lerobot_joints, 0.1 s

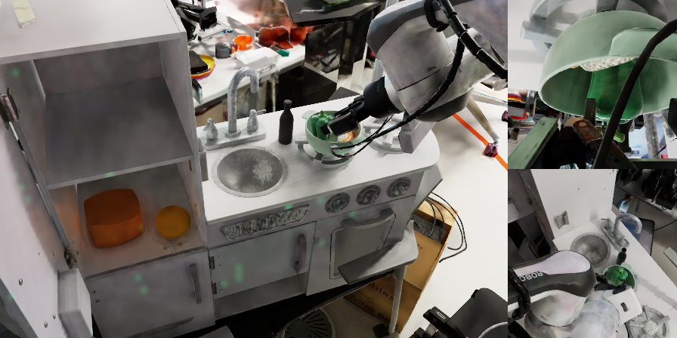R joints -9 27 -7 -107 75 153 -95, 726 -175 179, 66 22 -71, -29 96 3, 60. Camera 213 417 737, 59 -45 -67, -60 -80 0
{"j1.pos": -9.4, "j2.pos": 27.1, "j3.pos": -7.4, "j4.pos": -107.0, "j5.pos": 75.0, "j6.pos": 153.4, "j7.pos": -95.2, "grip.pos": 67}

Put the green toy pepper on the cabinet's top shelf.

{"j1.pos": -9.5, "j2.pos": 31.2, "j3.pos": -6.9, "j4.pos": -102.8, "j5.pos": 76.1, "j6.pos": 155.1, "j7.pos": -96.9, "grip.pos": 68}
